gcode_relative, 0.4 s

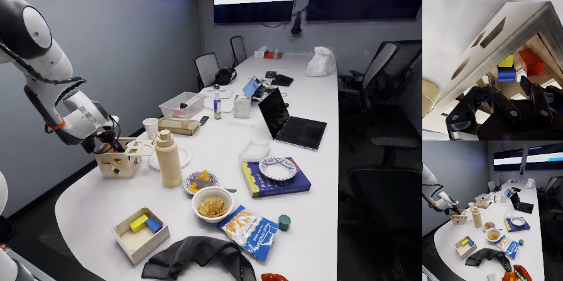R 581 336 83, 30 -12 -95, 40 92 1, 54. Camera 27 -415 645, 76 38 -53, 42 -91 -5

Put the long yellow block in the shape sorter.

G91 G1 X0.4 Y-1.9 Z0.3 A-0.5 B0.1 C-0.3 S42.1
